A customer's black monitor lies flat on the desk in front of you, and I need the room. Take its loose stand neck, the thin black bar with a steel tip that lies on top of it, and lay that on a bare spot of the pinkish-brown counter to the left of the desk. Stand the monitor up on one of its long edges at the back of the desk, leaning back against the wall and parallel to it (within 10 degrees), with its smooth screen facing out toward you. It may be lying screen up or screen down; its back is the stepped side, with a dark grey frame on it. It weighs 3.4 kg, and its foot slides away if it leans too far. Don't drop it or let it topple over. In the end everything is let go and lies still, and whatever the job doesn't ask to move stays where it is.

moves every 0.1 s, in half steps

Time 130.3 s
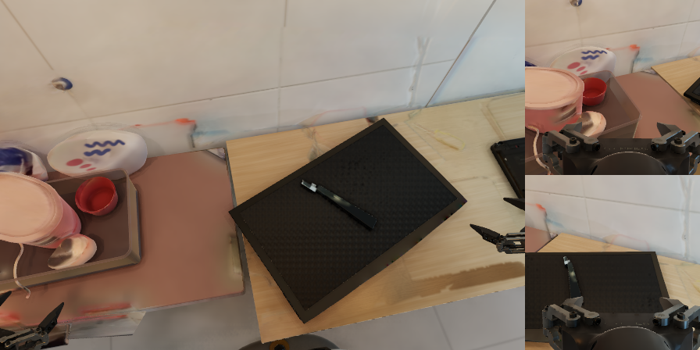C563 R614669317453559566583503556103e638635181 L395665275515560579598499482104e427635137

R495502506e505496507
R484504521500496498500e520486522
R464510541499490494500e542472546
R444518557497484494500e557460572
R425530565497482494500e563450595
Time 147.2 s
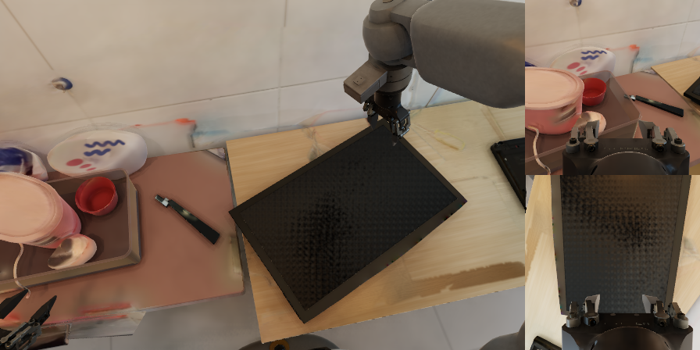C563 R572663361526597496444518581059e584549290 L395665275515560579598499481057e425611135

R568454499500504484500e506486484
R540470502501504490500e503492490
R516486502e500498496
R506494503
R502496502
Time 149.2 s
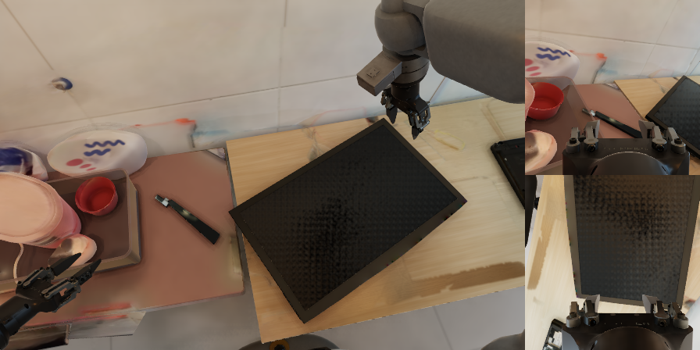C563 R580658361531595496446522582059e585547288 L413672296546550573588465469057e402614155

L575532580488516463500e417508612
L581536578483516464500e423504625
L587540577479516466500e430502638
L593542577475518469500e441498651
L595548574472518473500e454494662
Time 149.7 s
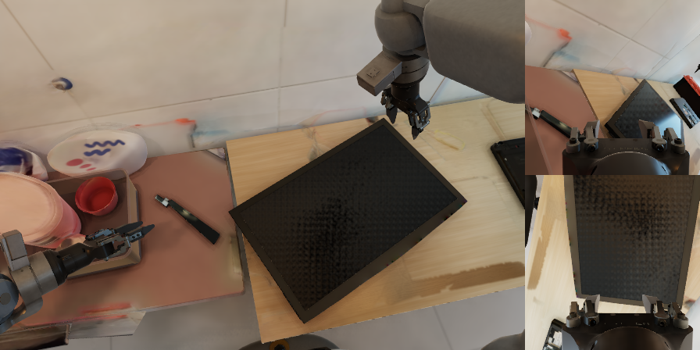C563 R580658361531595496446522582059e585547288 L438681316571542556566433466057e384614189

L596552570470516477500e470490666
L594556563468514483500e488484668
L588552561469514489500e504474669
L586550561471514493500e522474667
L581554554472512499500e537472660
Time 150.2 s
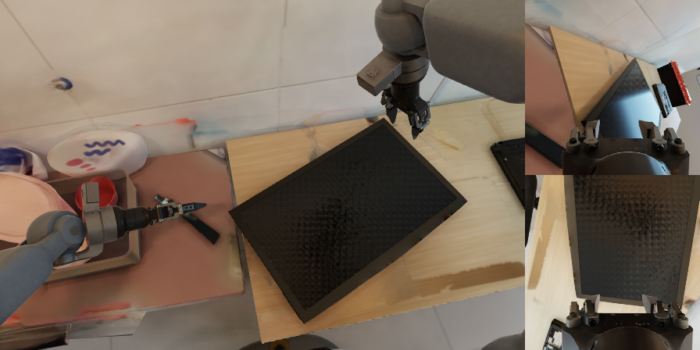C563 R580658361531595496446522582059e585547288 L464694332583544534552417480057e384609232

L579548556476510504500e551468652
L573546551477510508500e564468643
L567542551481510510500e576468630
L559538550485508511500e581468616
L555532550487506513500e585470601
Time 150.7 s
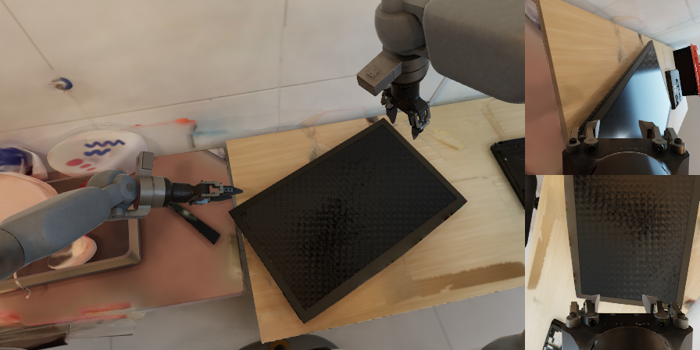C563 R580658361531595496446522582059e585547288 L483705344583553518555417492057e401602265

L552524545491506513500e584472587
L548516543495506514500e581472572
L540514538495504512500e575476558
L535508536497504512500e566482547
L527506529499504510500e555484534
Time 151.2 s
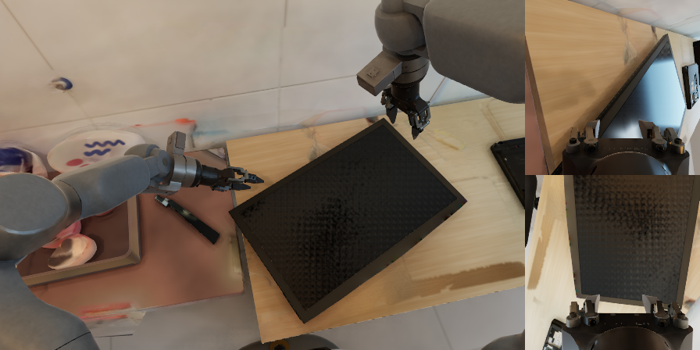C563 R580658361531595496446522582059e585547288 L495709353578561512562422494057e419597281

L520502524501502506500e540488524
L511502513e523492512
L503498506e510496505
L500496504
L500496504
L500498504
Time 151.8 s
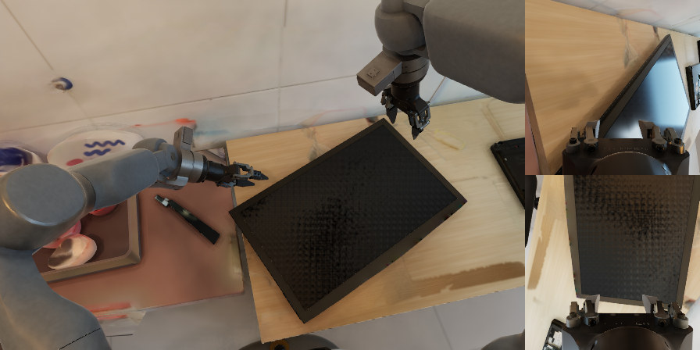C563 R580658361531595496446522582059e585547288 L497709355577563512564423493057e424596284

L500498504
hold
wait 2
L500510498499504494500
L500522496497508488500
L496534496497508488500
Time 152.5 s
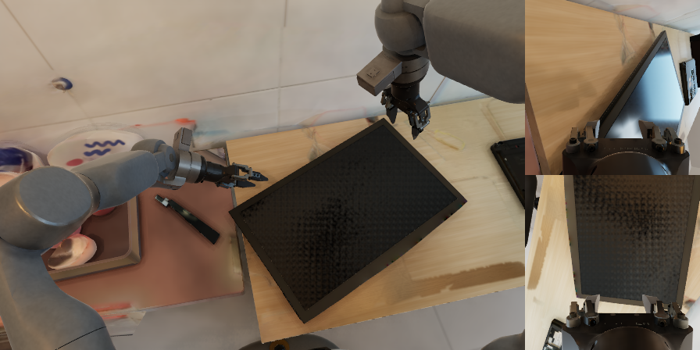C563 R580658361531595496447522582059e585547288 L497711354581559508559420491057e425601286

L498532500497508488500
L498528502497508486495
L498530504499508488495
L496528504499506488500
L498524502499506488500
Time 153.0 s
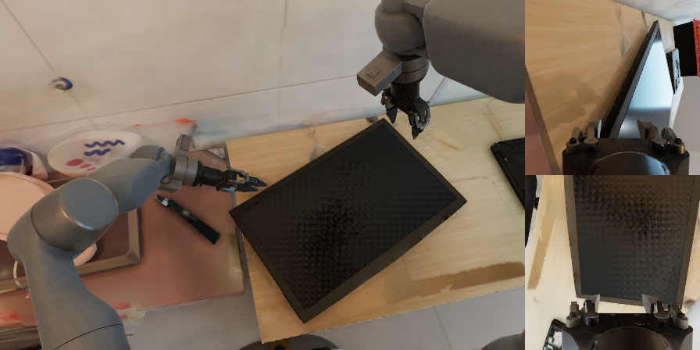C563 R580658361531595496447522582059e585547288 L498718354588548500548413489052e428615288

L496522502499504492500e529542513
L500518500499502494500e527526511
L503516494500504496500
L503516490498504496500
L505514492
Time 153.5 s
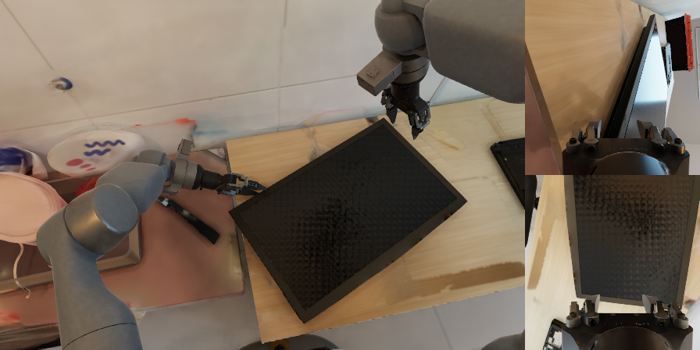C563 R580658361531595496447522582059e585547288 L498721352590543497543410488052e432623290

L505512494500502498500
L505508492
L507506491
L507504491
L507502491
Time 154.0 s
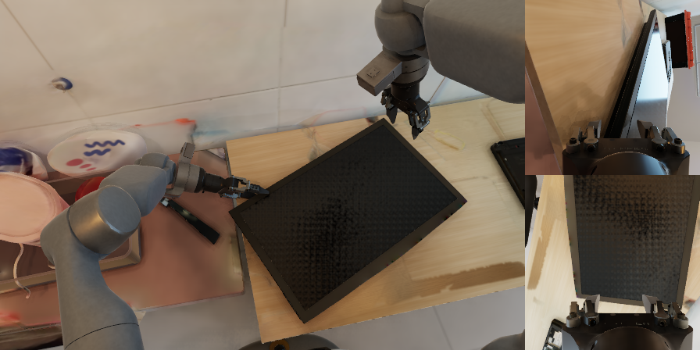C563 R580658361531595496447522582059e585547288 L500723351590543496542410487052e433624290

L505500492
L505500492
L505500492
L507500493
L507500493
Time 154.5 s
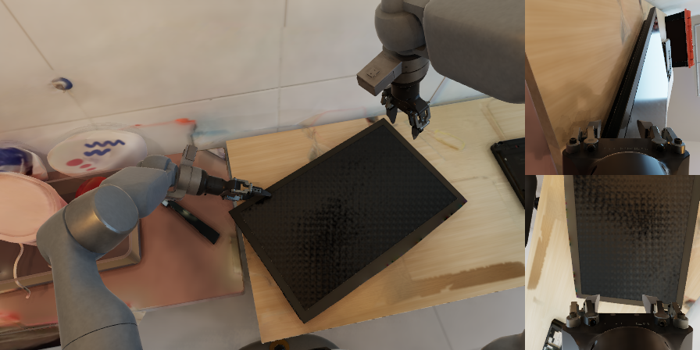C563 R580658361531595496447522582059e585547288 L501723349590543496542410487052e432622290

L505500492
L500502496498498498460
L498504500498498498460
L500502500500500498460e508502503
L502500500500500500463e510498505
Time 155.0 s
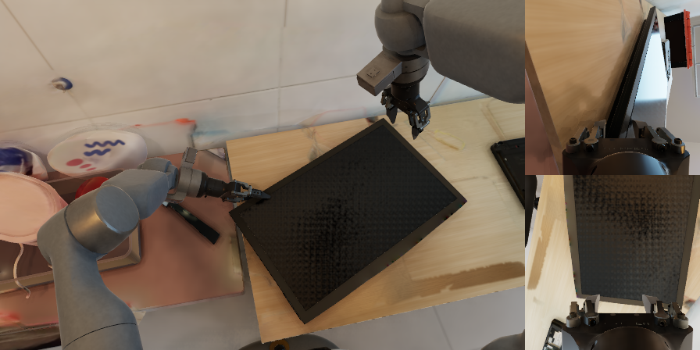C563 R580658361531595496447522582059e585547288 L501723348591542496542410488039e432623290

L502500500500500500463
L502498500500500500463
hold
L502492500504500502490
L504486500506500503490
R500500500500500500507 L504478498506500499490
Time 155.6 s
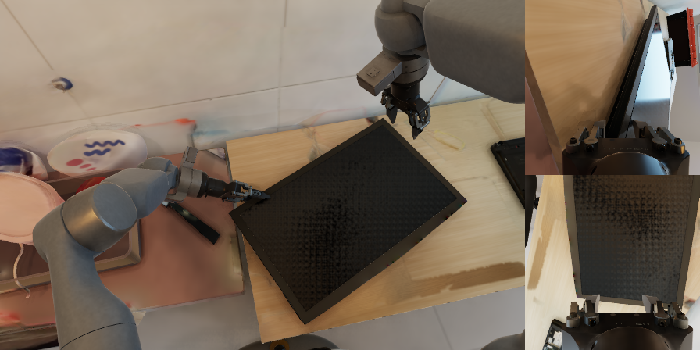C563 R580658361531595496447522582060e585547288 L501723348589545497544411486039e432620290

R500500500500500500507 L506472499505500494490
R500500500500500500508 L508464501505500494490
L510460505507500495490
L509466507505500494490
L509468507505500492490
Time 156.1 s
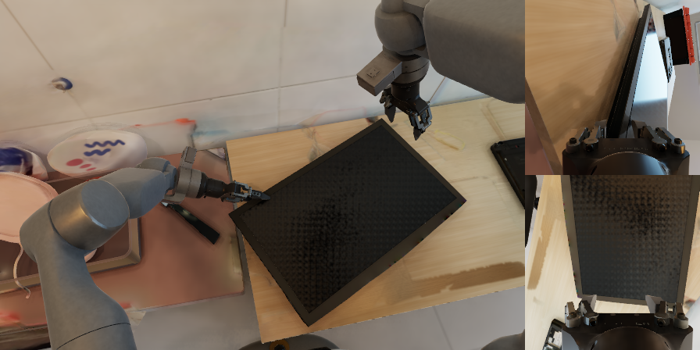C563 R580658361531595496447522582069e585547288 L501720346589545498544412483036e430616290

L509466507505498492490
L510462505505498492490
L509464509505498492490
R500500500500500500506 L511464511505500492490
R500500500500500500506 L511464511505500492490
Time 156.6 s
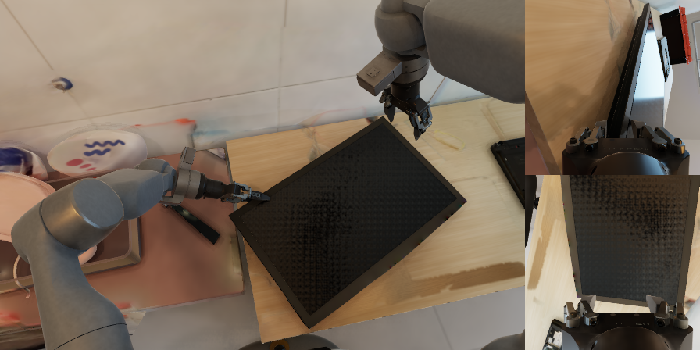C563 R580658361531595496447522582072e585547288 L501718345590544498543412481035e429614289

R500500500500500500505 L511462511505500492490
L511462509505498492490
L511462509505498492490
L511464511505498492490
L511464511505498492490
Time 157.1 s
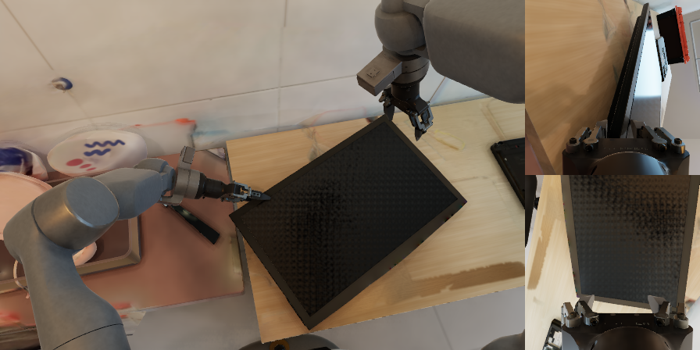C563 R580658361531595496447522582075e585547288 L501716345590544499543412480034e428612289

L511462511505500492490
L511462511505500492490
L511462511505500492490
L511462511505498492490
L511462509505498490490
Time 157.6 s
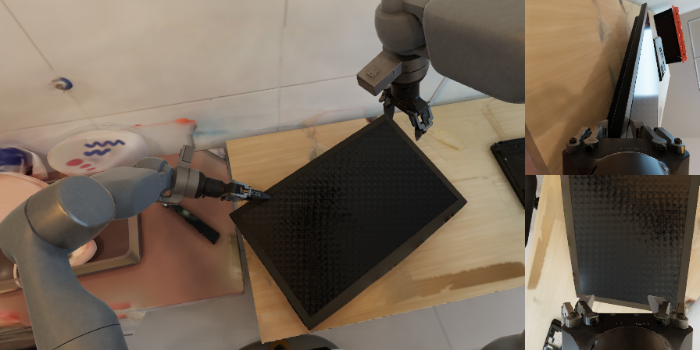C563 R580658361531595496447522582075e585547288 L502714344590543499542412478032e427610288

L511464511505498492490
L511468511503498492490
L511470513503500492490
L511472513503500492490
L511474513503498492490
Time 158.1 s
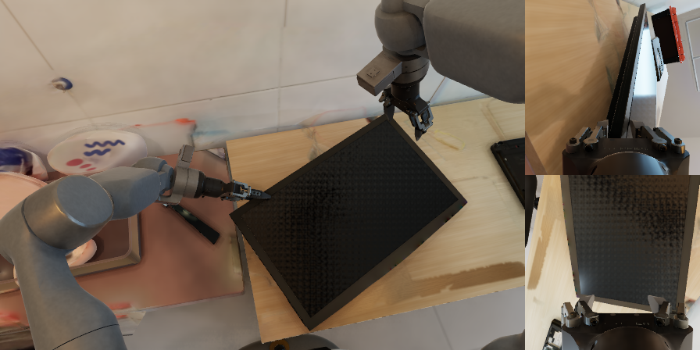C563 R580658361531595496447522582075e585547288 L502713344590543499541412477032e427609288

L511474511503498494490
L509476511503498494490
L505484507
L504492502
hold
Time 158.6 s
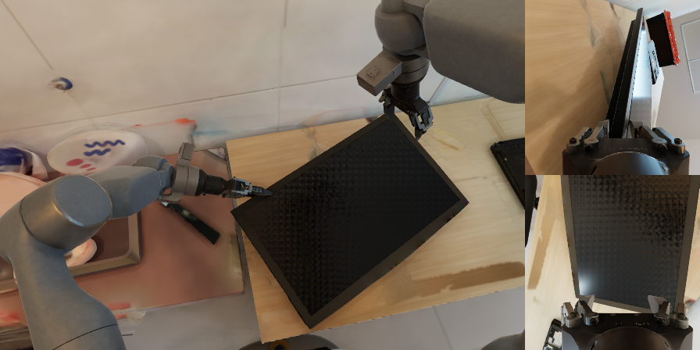C563 R580658361531595496447522582075e585547288 L503710346591540500539411477029e427609288

hold
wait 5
R506500505 L500492498500502496490
R509500507502502500500 L502482496503502494490
R511502509502504498500 L505478494503502492490
R511504509 L503478492503502492474
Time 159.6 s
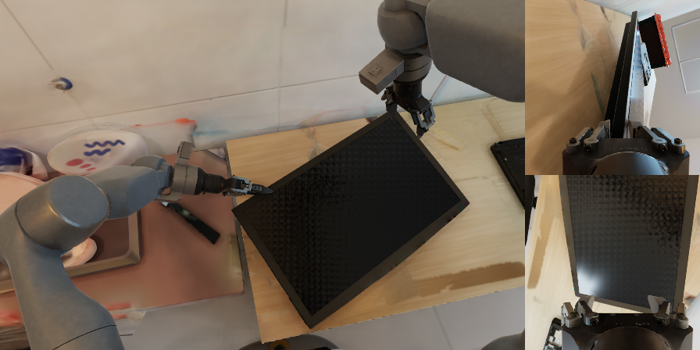C563 R581658362532595496448521583075e585547288 L504706346593536501535410475026e426608287

R511502511502504498500 L505476494503504492475
R511502511 L505476494501506492476
R511502509502504498500 L506474497503506492477
R511502509 L506476499503506490478
R507502507 L504486496501504494479
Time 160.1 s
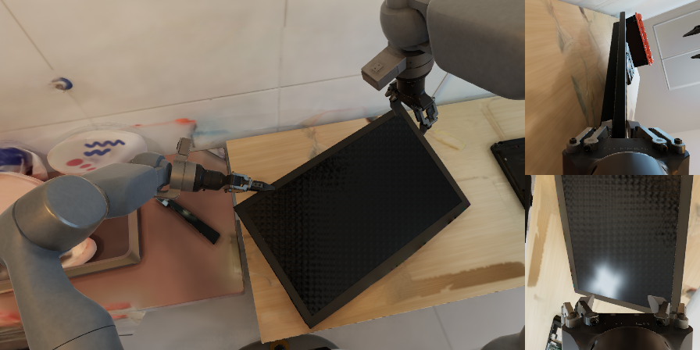C563 R583658364533594497450520584075e584548289 L505699345596528497526408472021e425608287

R507502507502502500500 L504488498500502496481e489510493
R509504507 L504482496503504494481e487510493
R507504507502502500500 L504484496503504494481
R505502507502502498500 L504484496504504500490
R507502507502504498500 L506480501508504505490
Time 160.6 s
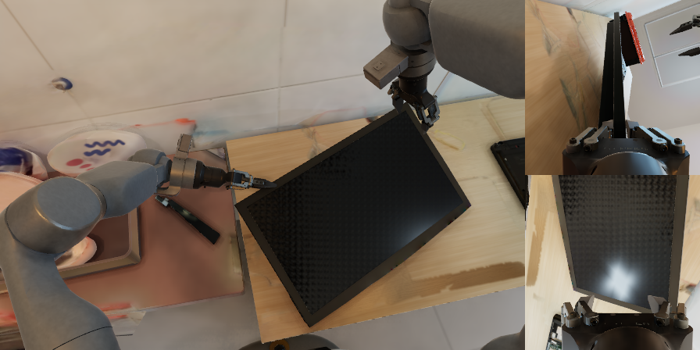C563 R585658366534594498452519586075e585548289 L507694345597525495523408468019e424608286

R507502507 L506480501507504507490
R507502507 L508482503507504507490
R507502507502502500500 L508480503509504507490e495476493
R507504507 L508480503509504507490e495478493
R509504507502502498500 L508480503509504507490
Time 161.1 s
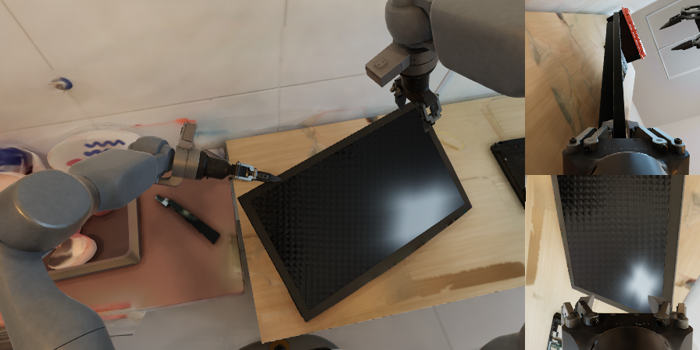C563 R587658367534594498454518587075e585549290 L509687346595530494526412461018e423601285

R509502509502504498500 L508480503509504507490
R507502507 L506482503509504507490
R507502507 L508480503511504507490
R507502507502502500500 L508478503511506507490
R507502507 L508480503511506507490
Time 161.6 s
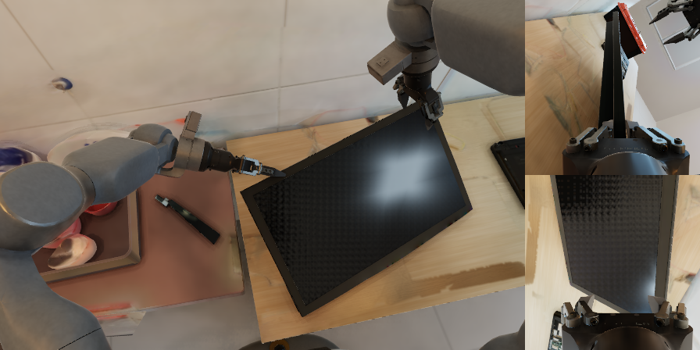C563 R588658369535594499456517588075e585550291 L511681346593535493528417452018e424595284

R507502507502504498500 L508480503511504507490
R509504507 L508480501511504507490
R507504507 L508482501511504507490
R507502507502502500500 L508484501511504507490
R507502507 L508484501511504507490
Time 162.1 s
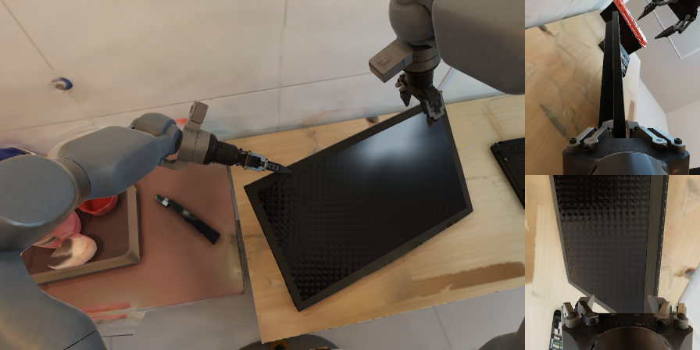C563 R590658371535594499458516589075e584550291 L514675346591540493530422444018e425588283

R508502505 L506486503509504507490
R506502505502502500500 L504488502510502505490
R504502502 L502496504506500505490
R504502502 L502496502506502505490
R504502502 L502494502508502505490
